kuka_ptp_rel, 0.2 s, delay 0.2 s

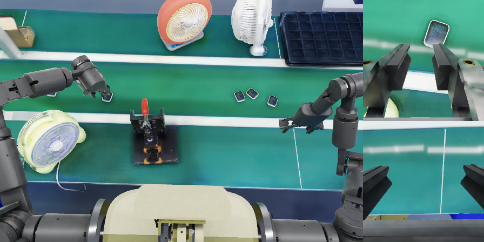R joints -50 60 87 -106 41 140 17, 401 -424 141, 2 -1 -100, -1 -100 1, 78. L joints -22 72 50 -82 -108 51 -57, 563 347 81, 19 9 -98, 10 -99 -7, 27. Camera -31 9 1236, 39 0 -92, 2 -100 1

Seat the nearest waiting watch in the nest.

L: PTP_REL {A1 0.34, A2 -0.63, A3 0.11, A4 -0.82, A5 1.57, A6 -1.72, A7 0.93}
L: GRIP(58.2)
